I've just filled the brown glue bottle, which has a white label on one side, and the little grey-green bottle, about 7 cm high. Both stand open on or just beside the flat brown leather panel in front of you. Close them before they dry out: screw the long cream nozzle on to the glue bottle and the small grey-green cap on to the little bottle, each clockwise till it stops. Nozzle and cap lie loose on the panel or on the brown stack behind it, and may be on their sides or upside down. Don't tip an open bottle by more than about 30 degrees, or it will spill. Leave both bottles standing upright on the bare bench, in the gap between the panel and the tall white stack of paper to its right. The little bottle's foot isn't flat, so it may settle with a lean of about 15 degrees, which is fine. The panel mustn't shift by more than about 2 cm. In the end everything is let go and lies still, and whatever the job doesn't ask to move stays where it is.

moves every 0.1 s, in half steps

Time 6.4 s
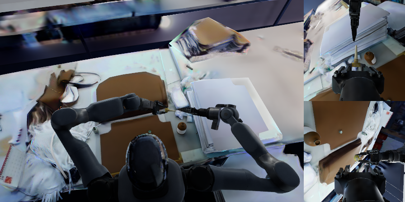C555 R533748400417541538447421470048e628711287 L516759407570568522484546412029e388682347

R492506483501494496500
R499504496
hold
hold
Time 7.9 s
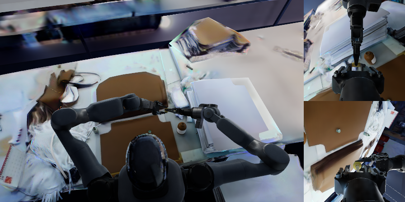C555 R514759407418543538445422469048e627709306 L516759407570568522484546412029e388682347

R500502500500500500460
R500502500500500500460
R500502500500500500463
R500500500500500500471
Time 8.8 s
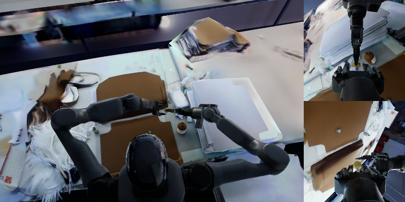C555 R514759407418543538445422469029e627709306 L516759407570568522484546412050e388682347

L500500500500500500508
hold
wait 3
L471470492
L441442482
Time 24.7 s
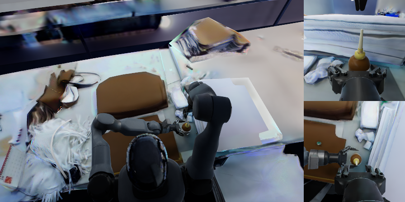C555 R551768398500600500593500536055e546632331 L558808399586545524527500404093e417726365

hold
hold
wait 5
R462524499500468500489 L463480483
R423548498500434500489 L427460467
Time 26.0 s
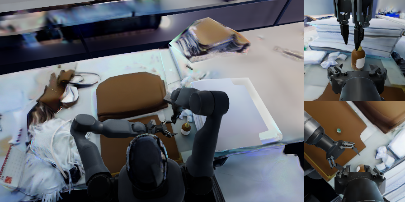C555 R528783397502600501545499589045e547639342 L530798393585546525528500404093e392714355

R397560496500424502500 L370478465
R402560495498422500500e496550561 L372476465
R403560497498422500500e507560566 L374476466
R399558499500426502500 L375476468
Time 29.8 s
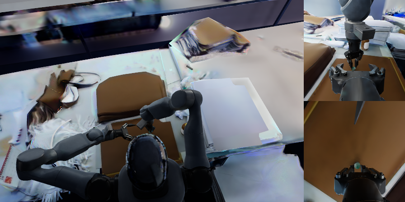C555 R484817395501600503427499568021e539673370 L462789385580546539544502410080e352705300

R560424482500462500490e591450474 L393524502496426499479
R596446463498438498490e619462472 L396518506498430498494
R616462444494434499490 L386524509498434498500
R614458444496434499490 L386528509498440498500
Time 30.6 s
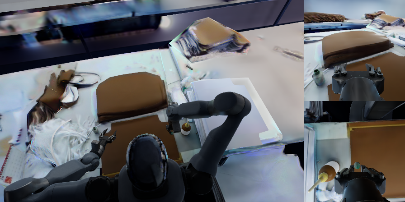C555 R527796380500600502402501480021e581657347 L413798392517544588598500481067e350711273

R612458449496434501490 L378544496498450500500
R610458451498436500490 L372548495496448501500
R607460451498436500490e527442383 L372550491496448501500
R608458451498434500490e483414385 L371548489498448502500
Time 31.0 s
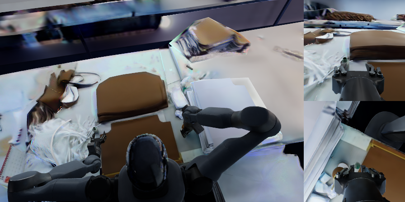C555 R547789372498600501421500438021e597654327 L388805391484545588598499519067e349711280

R582470467497458496490e480440424 L420534491496470503500
R549484475496482497490e492474459 L473518496496492503500
R515496492 L492508497
L492506499
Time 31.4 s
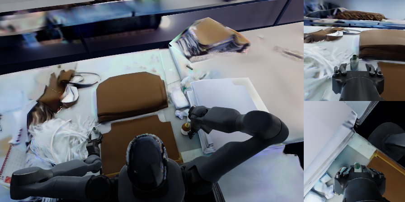C555 R555786369499600500430499428021e595647319 L382808391476545586596499527067e349711285

L492506499
L492506499
L496504499
L498504498
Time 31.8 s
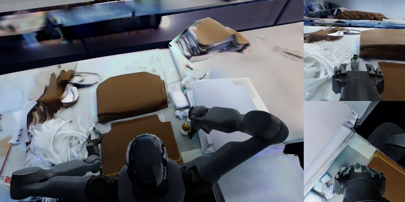C555 R555786369500600500430500428021e595647319 L382808391476546586596500527067e350711287

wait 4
L488520534
L477538570
L476528574
L479520551
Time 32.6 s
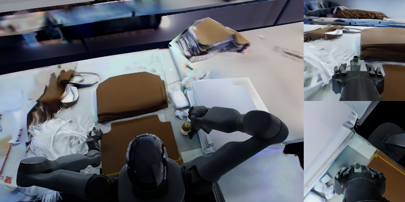C555 R555786369500600500430500428021e595647319 L379814400476546585596500527067e351712297

L489510524
L495500511
L500498502502500500460
L500498502502500500460
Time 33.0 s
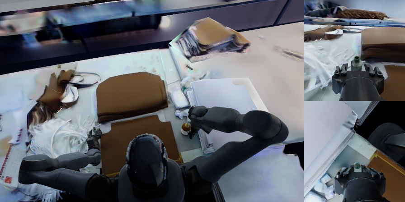C555 R555786369500600500430500428021e595647319 L377816403476546586596500527048e352712300

L500498502500500500460e499504492
L501496504500500500462e499504492
L500498500500500500463
L502500500500500500463
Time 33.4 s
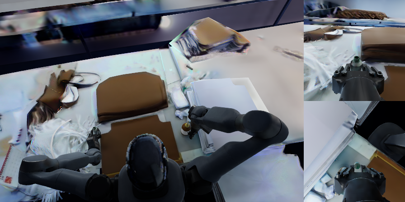C555 R555786369500600500430500428021e595647319 L377815403476546586596500527037e351713299

L502500498500500500463
hold
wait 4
L536484495500510500490
L571470488500518500490
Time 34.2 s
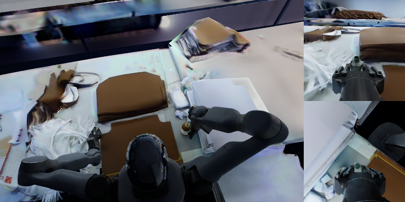C555 R555786369500600500430500428021e594647319 L381814403479545587597501523037e351713298

Re456468506 L608472481500524498490
Re441458508 L630482475500530498490
R504498499 L640490473500534498490
L637494472500532498490
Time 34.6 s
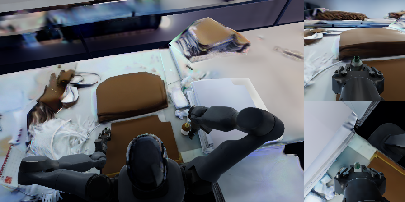C555 R555786368500600499430500429021e588643320 L406809399497544590600501503037e352712300

Re439464508 L637496470498532498490
Re419456513 L639496469498532498490
R506500499 L637496470498532498490
L637498470498532500490
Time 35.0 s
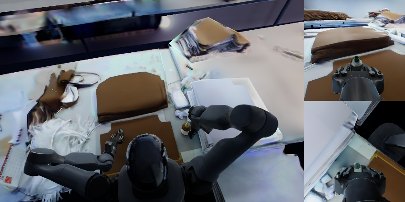C555 R555786369500600499430500428021e581638322 L433808393517545588598501480037e355714311

Re433470511 L635498470498532500490
Re419466513 L637496472500534498490
R504498499 L635496472500534498490
L633498472500532500490
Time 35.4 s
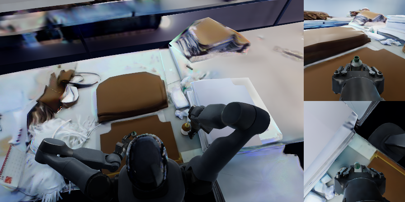C555 R555786369500600499430500428021e574636323 L457808389535545582592501461037e361717323

Re450484507 L637498472500532500490
Re445482509 L635500472500532498490
L634502474500532498490e570506583
L628504477500532500490e578502582
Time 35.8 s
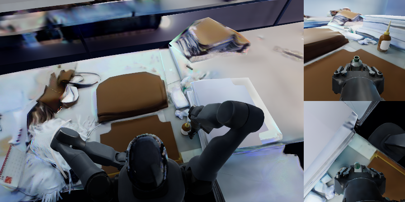C555 R555786369500600500430500428021e569634324 L489808381555545570579499438037e375720341

L627504481500532502490
L625506483502532502490
L629504485502532500490
L627510483500530502490
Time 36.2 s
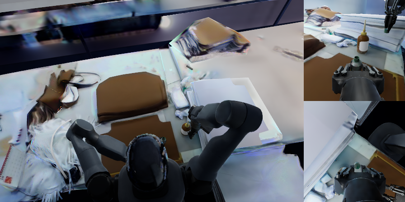C555 R555786369500600500430500428021e568633324 L512808376569546557564499423037e389722353

Re486496502 L629508485502530502490e596502554
Re486496502 L629510485502530500490e597504546
R502522500 L626510489502530500490
R500544500 L626512491502530500490
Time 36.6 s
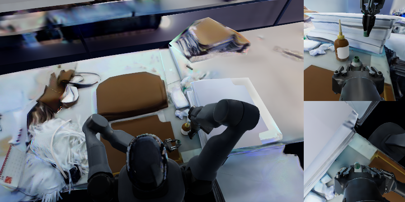C555 R555789369500600500430500428021e566634327 L542810369581546537542499409037e410724363

R500554498 L628514489502530500490
R498552500 L626516491502528500490
R498532502 L573512504502516502490e545528504
R498510502 L522506515e506520497
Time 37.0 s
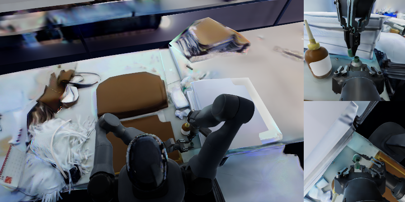C555 R555797368500600499430499428021e567639334 L562812366586546523526500404037e424727366

R499500506 L496506513
R499498504 L501500506
R499498504 L501500506
R499500504 L499502506
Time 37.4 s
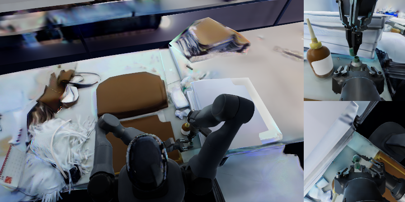C555 R555797368500600499430500428021e568639334 L562812367586546524527500404037e423728365

hold
hold
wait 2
R507508489
R515516480
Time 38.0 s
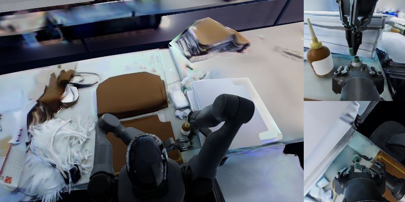C555 R556797368500600500430500428021e568639335 L562812367586546524527500404037e423728365

R513522478
R505524489
R499522496
R500520498
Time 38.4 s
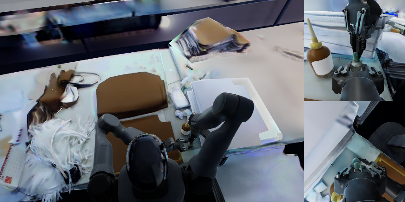C555 R557801366500600500430500428021e569641337 L562812367586546524527500404037e423728365

R500518500
R500518498
R500512500500540500490
R500504498500580500490
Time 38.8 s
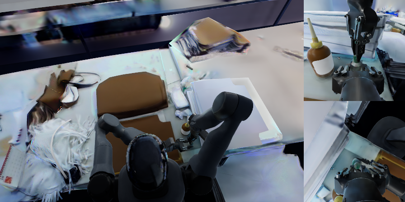C555 R557804367500600500417500445021e571644340 L561813368585546524527500404037e423728365

R502500498500590500490 L502498498
R502500498500590498490e523506493 L504496497
R502502498500592498490e524508495 L502498498
R502502498500592500490
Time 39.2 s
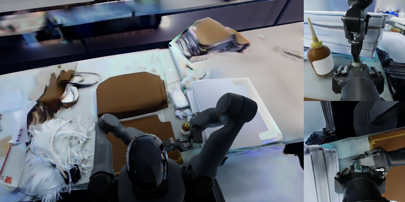C555 R557804366500600500401500511021e574645339 L561813368585546524527500404037e423728365

R502500498500552500490
R502500500500512500490
hold
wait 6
R502500498500540500508
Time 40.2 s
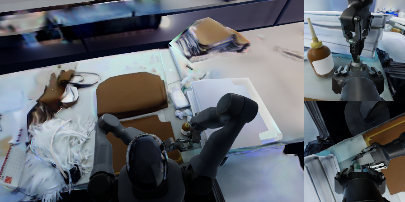C555 R557804366500600500405500530021e575645339 L561813368585546524527500404037e423728365

R502500498500580500500
R502500500500592500500
R504500501500592498500e541514488
R502500502500592498500e552520483
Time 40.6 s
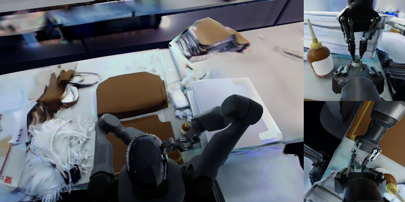C555 R557805366500600500444500583023e580647337 L562812368586546524527500404037e423728365

R500500502500594500500
R502500502500592500500
R502500502500592500500
R500498502502592500500e550526481 L498502502
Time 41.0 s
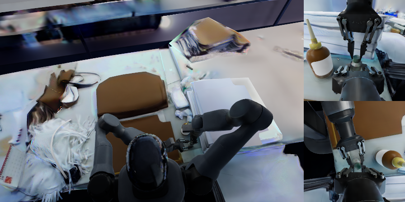C555 R557805366499600499502501600023e589651334 L562812367586546523527500404037e423728365

R500498502502592498500 L498502502
R498498502500552500500 L498502502
R496500503500512500500 L498504502
Re492494503 L498502502
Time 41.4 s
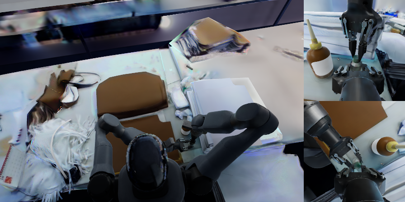C555 R557805366500600500541500591022e595655331 L562812367586546524527500404037e423728365

hold
hold
hold
hold
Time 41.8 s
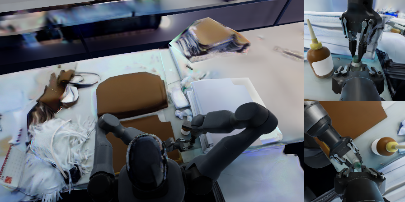C555 R557805366500600500541500591022e595654332 L562812367586546524527500404037e423728365

R498498500500498502526
R498498500500498502526
R502500500500500500520
R502500500500500500505
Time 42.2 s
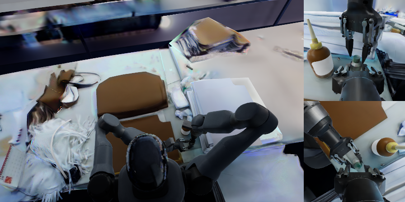C555 R557805366500600500541500591047e594654331 L562812367586546524527500404037e423728365

hold
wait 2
R500468500
R500434500
R501418506e450428444 L500508500
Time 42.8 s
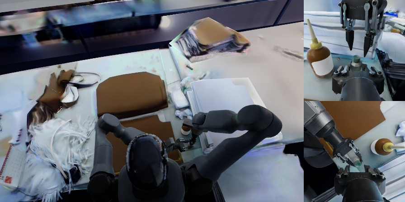C555 R557796366499600499541501591047e593649326 L562812368586546524527500404037e423728365

R501420504e436426444 L500514500
R504452503 L500516498
R502484502 L502514498
Re469484506 L502508498e497518496
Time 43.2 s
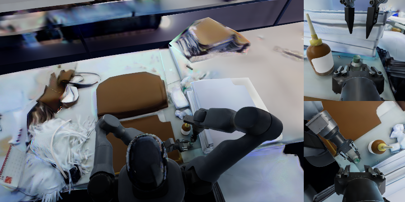C555 R557788366500600500541500591047e586641320 L561815368585546524527500404037e423729365

Re469484508 L504504497e497514496
R504502497 L502498500500498498526
L502498500500498498526
L502498500500500498524
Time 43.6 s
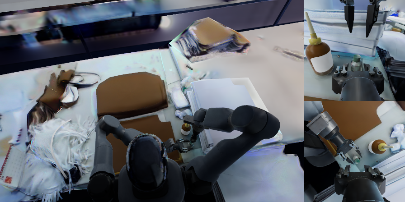C555 R557788366500600500541500591047e583639320 L561816367586546524527500404057e423731365

L502498500500500498509
hold
hold
hold
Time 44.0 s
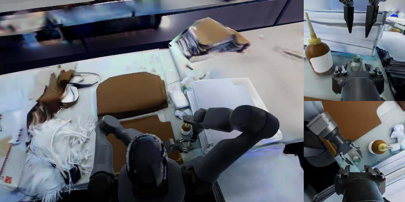C555 R557788366500600500541500591047e582639320 L562815367586545524527500404062e423731365

hold
L473486494
L448472485
Re463484509 L435464470
Re455480510 L436464462
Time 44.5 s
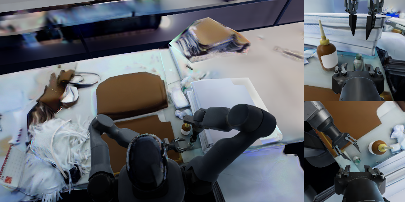C555 R557788366499600500541501591047e579637321 L553811367586545526528500404062e415727364

R504500499 L462478473
L489492481
L502496484
L502498488
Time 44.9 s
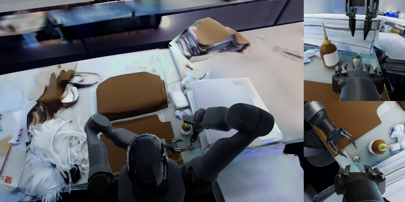C555 R557788366500600500541500591047e578637322 L548808365586545525528500404062e410724363

L501500492
L499500496
hold
hold
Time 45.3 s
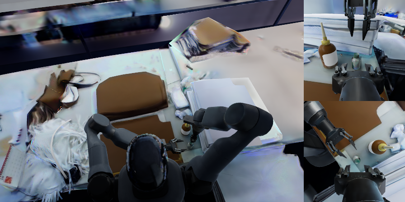C555 R557788366500600500541500591047e577636322 L548808364586545524527500404062e410724363

hold
hold
hold
hold
